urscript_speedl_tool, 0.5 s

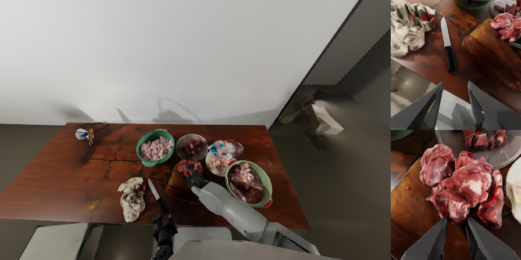R -22 877 291, -18 85 50, 94 0 34, 34. L -169 845 49, -22 73 65, 89 -12 44, 50. Base. Camera 922, 0 77 63, 100 1 0

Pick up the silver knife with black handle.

speedl(in_tool([-0.002, -0.002, 0.003, -0.01, -0.01, 0.00]), a=5) # right
rq_move(76) # right
speedl(in_tool([0.000, 0.000, 0.000, 0.00, 0.00, 0.00]), a=5) # left
rq_move(112) # left
set_base([0.000, 0.000, 0.000])
